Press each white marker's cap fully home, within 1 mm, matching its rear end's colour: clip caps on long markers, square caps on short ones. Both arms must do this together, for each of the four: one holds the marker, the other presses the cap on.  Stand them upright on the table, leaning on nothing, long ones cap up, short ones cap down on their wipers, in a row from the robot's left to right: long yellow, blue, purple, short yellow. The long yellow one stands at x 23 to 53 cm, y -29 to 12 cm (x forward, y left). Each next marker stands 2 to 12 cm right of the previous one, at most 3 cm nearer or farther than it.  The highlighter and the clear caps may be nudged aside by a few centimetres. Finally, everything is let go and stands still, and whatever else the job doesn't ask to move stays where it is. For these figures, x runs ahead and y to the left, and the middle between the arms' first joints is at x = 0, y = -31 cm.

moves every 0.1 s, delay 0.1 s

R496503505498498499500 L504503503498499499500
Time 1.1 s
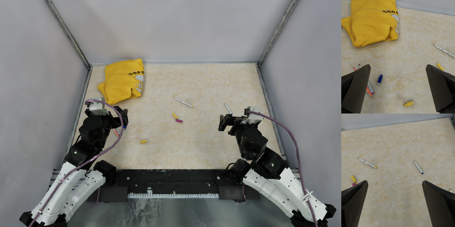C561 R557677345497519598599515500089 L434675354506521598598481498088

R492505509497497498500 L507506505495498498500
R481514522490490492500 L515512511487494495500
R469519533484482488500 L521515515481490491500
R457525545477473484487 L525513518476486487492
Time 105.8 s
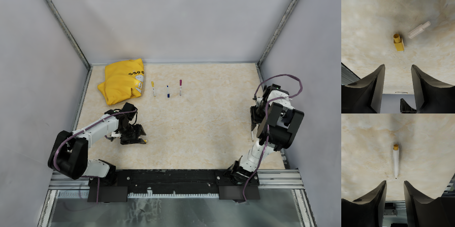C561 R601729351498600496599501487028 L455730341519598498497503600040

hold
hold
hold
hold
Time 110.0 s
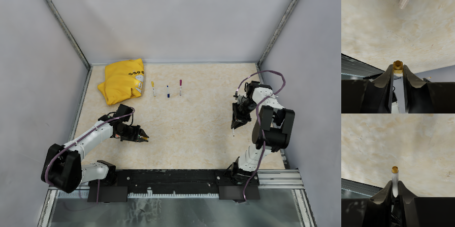C561 R567722352468594494594532491008 L461723338540591508526481595012

R406460509505500529493 L539466491533544468490
R406462510506501529493 L541464494535545466490
R406464512506501530493 L542464494537545465490
R406467511506501530493 L543466494537545464490
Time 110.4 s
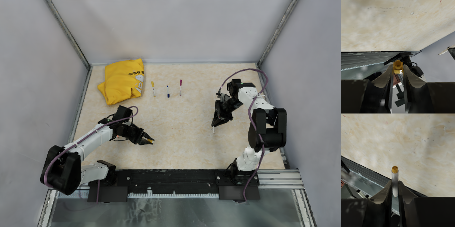C561 R541716353447585493585553494008 L470717334563577506549454574012

R406470509505501530493 L543469491536546464490
R407473508505501529493 L545470490536546464490
R408474509505500528493 L545470492537545463490
R419478509505501523493 L547469500535538466490
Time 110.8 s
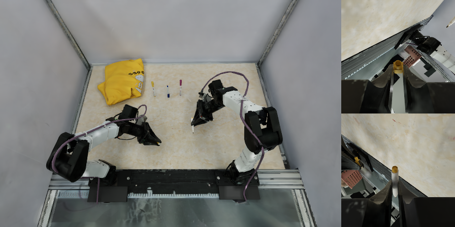C561 R515713352430571493572570495008 L480715330581559492556429542012

R429482509504501518493 L548469507532531469490
R449489508503502512493 L540473511525521475490
R464492507503501509493 L532477512519514480490
R479491506503501507493 L521478510515509484490
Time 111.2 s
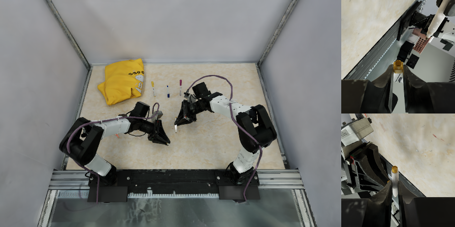C561 R496712353422562494562578495008 L491714331587546481549414515012

R487490505504500506493 L515478506513508486490
R491490503504499504493 L511476503511507487490
R493491501504499504493 L510477502510507488490
R493491500504498503493 L509478501510507489490
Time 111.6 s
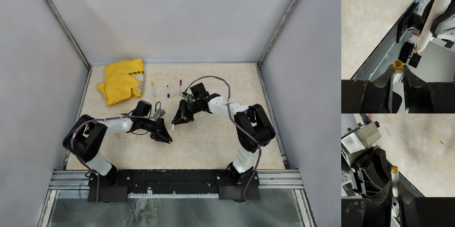C561 R494711354420560496560579494008 L493714332588544481546412511012

R493491500504498503493 L509478501509507489490
R494491500503498503493 L508481501509506490490
R496492501503499503493 L505486500506504492490
R498492502502499502493 L503491499504502496490
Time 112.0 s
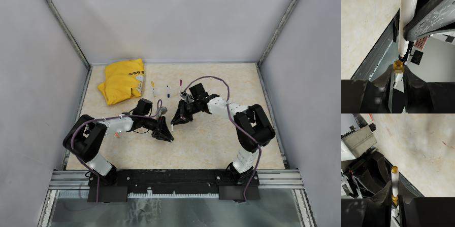C561 R492711354420560496560580495008 L495710333590539479540409504012

R499493502 L501495499502501498490
R499493501 L500497499
R499494501 L499498500
R499494501 L499498500
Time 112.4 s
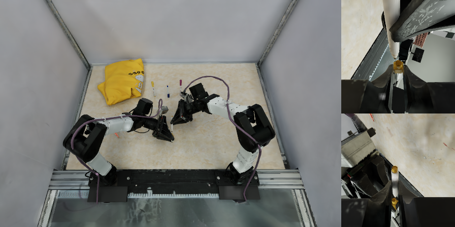C561 R492711354419559496559581496008 L495709332591536478538407502012

R499494501
R500495501
R500496501
R501498500 L499503500
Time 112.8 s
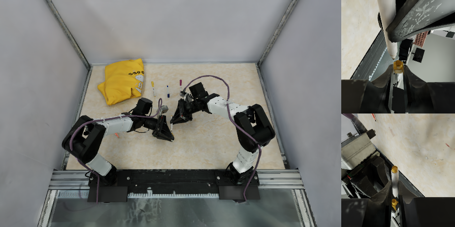C561 R492710355419558496558581497008 L495708332591536479537407500012

L499502500
L499503500
L499502500
L499502500
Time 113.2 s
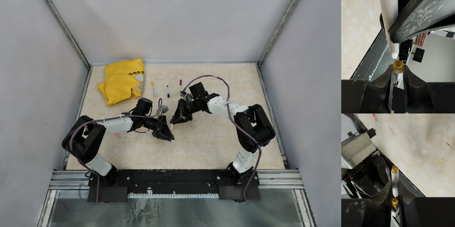C561 R492710354419558496559581496008 L495708332591536479537407500012

L499502500
L500502500
L500502501
L500502501
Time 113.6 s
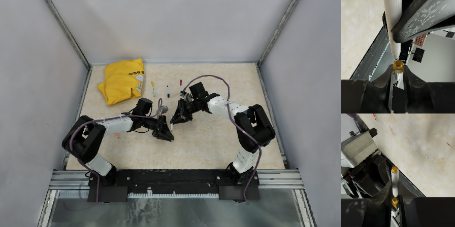C561 R492710354419558496558581497008 L495708332591536479537407501012

L500503503
L501504505
L501504507
L501504510
L501504509
L500504507
L500504504
L500504504
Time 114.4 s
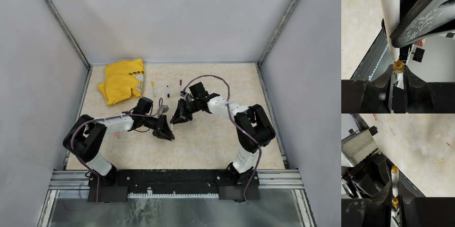C561 R492710354419558496558581497008 L496708333591536478538407501012

L500504505
L500504505
L499503504
L499502503
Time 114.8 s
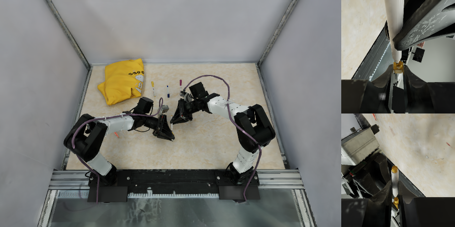C561 R492710354419558496558581497008 L496709334590537478538407501013

hold
hold
hold
hold
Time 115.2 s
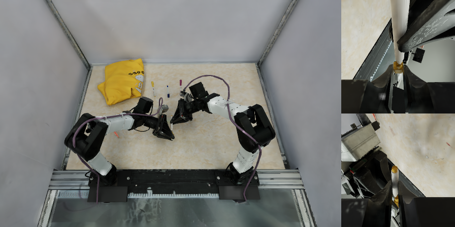C561 R492710354419558496558581497008 L496709334590537479538408501013

hold
L501499500
L503499501
L503499501
L502500501
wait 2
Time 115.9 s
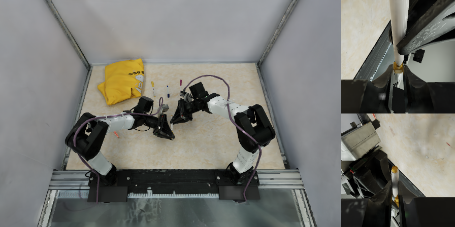C561 R492710354419558496558581497008 L496709335590537479538408501013

hold
L502499499
L501499499
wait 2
R497500497500499500493 L499498503
R495500494500498500493 L498498505500498500490
R495500495 L498498505
R496500495 L498499503
R496500495 L498499503
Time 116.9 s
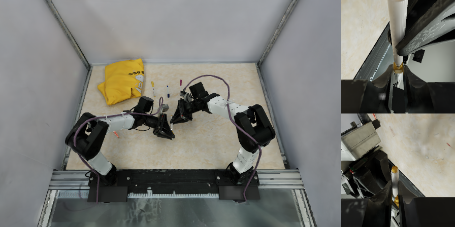C561 R492709354419558496558581497008 L496709335590537478538407501013

R496501495 L498499503
R496501495 L498499505
R497501495 L498499507
R498501482494496500493 L499499519504495500490
R500501469488494500493 L500498531509492501490
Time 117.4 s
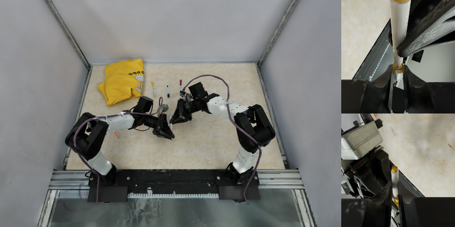C561 R491709354419558496558581498008 L496709335590536478538407502013

R501502457483492500493 L500498543514489501490
R502502445478489500493 L500498554519485502490
R503503433472487499493 L500498564523483502490
R504504419466484499493 L500498574528479503490
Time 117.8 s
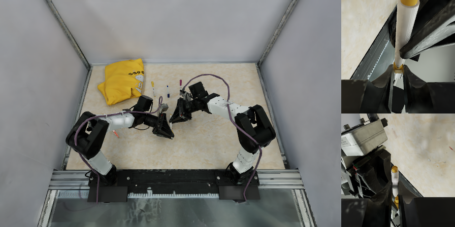C561 R491708355418557498557582500008 L495708336591535477537407504012

R505504420466484499493 L501498573528480503490
R505504420466484499493 L500497572528480502490
R505504420466485499493 L500497572528480502490
R505504420465485499493 L500497572528480502490
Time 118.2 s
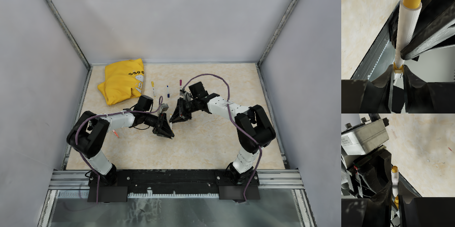C561 R491708355418558499558582501008 L496709336591535477537407505013

R505504420465485499493 L500497571528480502490
R505504420465485499493 L500497571528480502490
R505504420465485499493 L500496571528480502490
R505504420465485499493 L500497571528480502490
R504504427468486499493 L500497561526482502490
R504504435471488499493 L500497552523483502490
R503504443474489499493 L500498543521485502490
R503504450478491499493 L500498534518487501490
R502504457481492499493 L500499524516489501490
R501504464484493499493 L501499515514491501490
R502504472487495499493 L501499507511493501490
R502504481490497499493 L502500500508495501490
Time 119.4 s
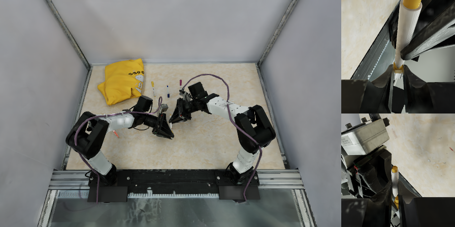C561 R490708355418558498558582502008 L495709336591535477537407504012

R502504489493499500493 L503500492505497501490
R502503497496500500493 L502501484502500500490
R502504497496500500493 L501501488
R502504498496501500493 L501501489
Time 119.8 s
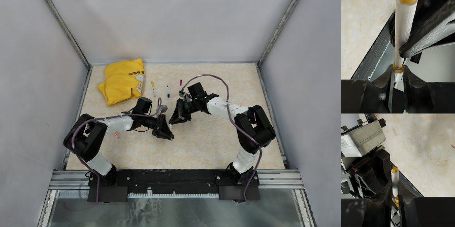C561 R490709353419558496558582501008 L495709334591536479537407504013

R502504498497501500493 L501501492
R502504498497501499493 L501501493
R502504499497501499493 L501501493
R502504499497501499493 L500501493
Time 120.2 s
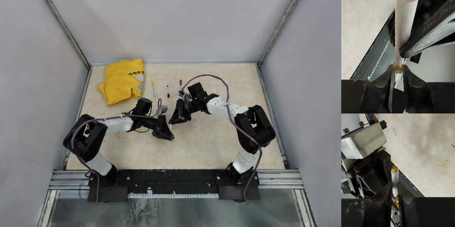C561 R490709353418558496558582501008 L495709333591535479537407504013

R502504499497501499493 L500501494
R502504499 L500500497
R502504499
R502503499
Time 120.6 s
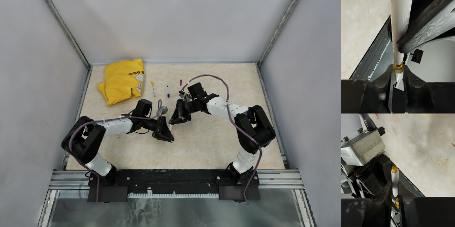C561 R490709353419558496558581500008 L495709332591536480537407502013

R502503499
R502503500
R501503500
R501503499
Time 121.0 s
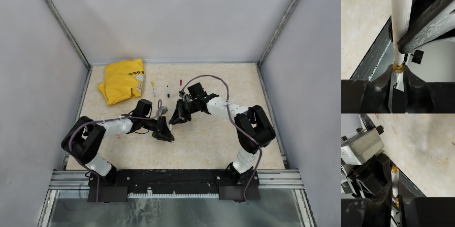C561 R490709353419558495558581499008 L495709332591536480537407502013

R500503499
R501503499
R501503499
R501503499
R500503499
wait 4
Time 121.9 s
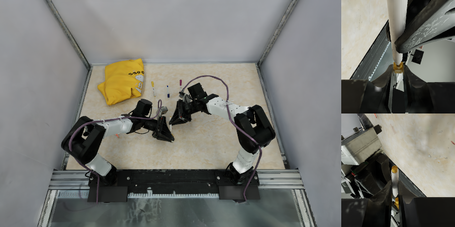C561 R491709353419558495558581498008 L495709332591536480537407502013

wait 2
L499501502
L499501505
L499501507
L499501509
L499501509
L499501509
L499500507
L499500507
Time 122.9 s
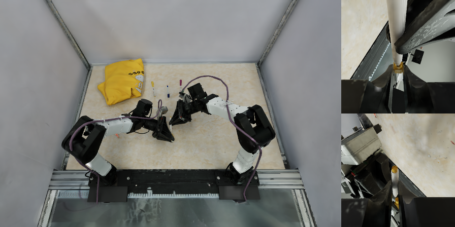C561 R491709353419558495559581498008 L496709332591537480538407502013

L499500507
L500500507
L500499506
L499499502
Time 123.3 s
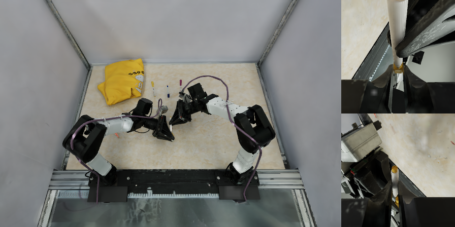C561 R491709353419558495558581498008 L496709333591537480538408502013

hold
hold
hold
hold
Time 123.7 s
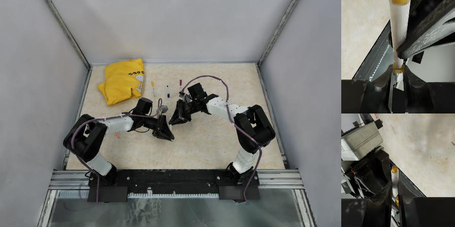C561 R490709353419558495558581498008 L495709334591537479538407502013

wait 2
L499500501
L498500501
L498500502
L498500502
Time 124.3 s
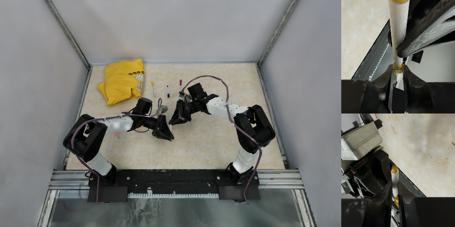C561 R490709353419558495558581498008 L495709334591536479537407502012

L499501502
L500501502
L500501502
hold
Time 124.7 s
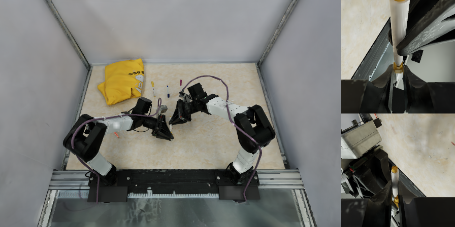C561 R490709353419558495558581498008 L495709334591536479537407502013

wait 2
R499500498500499500493 L498501504501498501490
R497500495500498500493 L497501506501497501490
R497500496 L497501506501497501490
R497499497 L498501504
R497499497 L499501504
R497499497 L499501503
R498499497 L499501505
R498499497 L499501506
R499499485495497501493 L499501518505496501490
R500499472489494500493 L499500530509493502490
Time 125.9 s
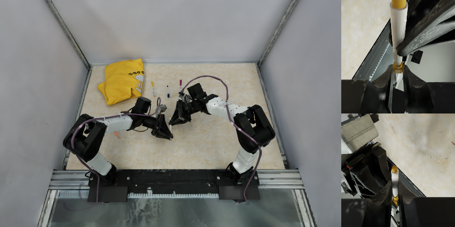C561 R490709353419558495558581499008 L494709335591536480537407503013

R502500459484492500493 L499500540513490502490
R503500447479490500493 L500499550517488502490
R504500434473488500493 L500498560521485502490
R505500422468486500493 L500497570524482503490
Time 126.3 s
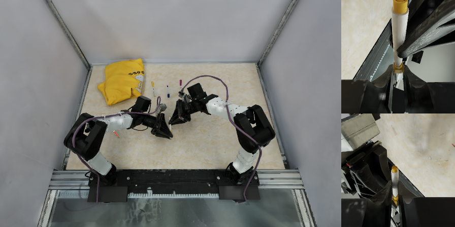C561 R490710353418558496558582500008 L494709336591536479538407502012

R505498424468486499493 L500496570525482502490
R504496427469486500493 L500494567524482502490
R505494429470486499493 L500492567525482501490
R505494429470486499493 L500492567525482501490
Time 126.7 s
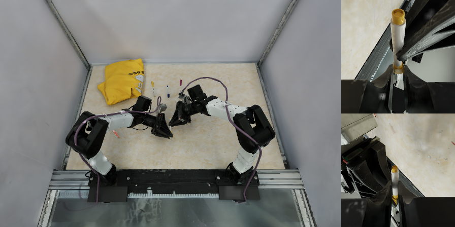C561 R490711352418558495558582499008 L494710337590537478539408503013

R505494429470486499493 L501492567525482501490
R505494429470486499493 L501492567525482501490
R505494429470486499493 L501492567525482501490
R505494429470486499493 L500492567526482501490
R503496449478490500493 L500495548519487500490
R502497469486494500493 L500497529513491499490
R500499488494498500493 L500499511507496499490
R499501507501502500493 L500501493501500498490
R499501505 L500501493501500498514
